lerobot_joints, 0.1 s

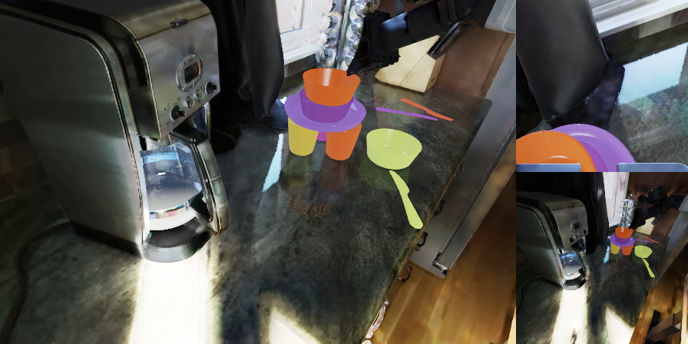R joints -12 117 120 -33 -4 12, 562 -97 182, 85 -11 -51, -25 -94 -22, 0. Camera 271 548 411, 52 -60 -60, -75 -66 2
{"j1.pos": -12.0, "j2.pos": 117.3, "j3.pos": 119.9, "j4.pos": -33.3, "j5.pos": -4.1, "j6.pos": 12.1, "grip.pos": 1}

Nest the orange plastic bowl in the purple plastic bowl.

{"j1.pos": -11.8, "j2.pos": 118.3, "j3.pos": 115.4, "j4.pos": -29.0, "j5.pos": -2.8, "j6.pos": 13.2, "grip.pos": 0}
